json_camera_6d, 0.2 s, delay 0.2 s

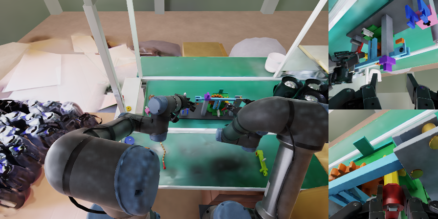R 416 -28 1069, -21 -39 90, 87 34 36, 27. L 151 -42 895, 59 -8 80, -70 -55 46, 42. Camera 914, -1 -65 -76
{"right": {"position": [0.416, -0.028, 1.069], "rotation": [0.446, -0.856, -0.263, 0.869, 0.344, 0.355], "gripper": 0.027}, "left": {"position": [0.151, -0.042, 0.895], "rotation": [-0.405, 0.834, 0.375, -0.699, -0.547, 0.461], "gripper": 0.042}}

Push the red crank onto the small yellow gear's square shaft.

{"right": {"position": [0.416, -0.029, 1.072], "rotation": [0.447, -0.855, -0.261, 0.868, 0.346, 0.356], "gripper": 0.000}, "left": {"position": [0.151, -0.042, 0.895], "rotation": [-0.405, 0.834, 0.375, -0.699, -0.547, 0.460], "gripper": 0.042}}
